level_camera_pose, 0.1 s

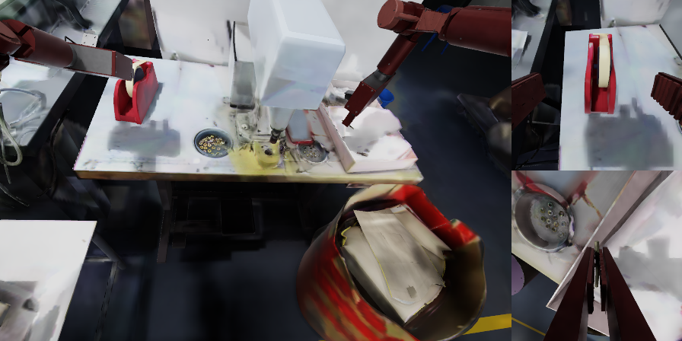R 385 467 573, -5 100 -2, 66 5 75, 3. L -279 386 528, 1 65 76, 100 0 -1, 92. Base. Head -17 55. Camera 568, 15 80 58, 98 -19 0
R596617393495600498566505575003 L430597382501565576600500499092 B500500500 E500500

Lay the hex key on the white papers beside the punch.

R605617394497600499567503574000 E501500
